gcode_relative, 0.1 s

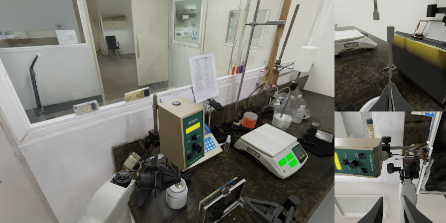R 439 -171 231, 71 71 0, -1 1 -100, 23. L 589 18 147, 4 -100 -1, -100 -4 -3, 3. Base. Camera 150 59 690, 88 0 -48, 0 -100 0

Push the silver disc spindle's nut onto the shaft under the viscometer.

T1 G91 G1 X0.0 Y0.0 Z0.0 A0.0 B0.0 C0.0 S23.6
T2 G91 G1 X2.4 Y-0.3 Z0.8 A0.0 B0.0 C0.0 S0.0
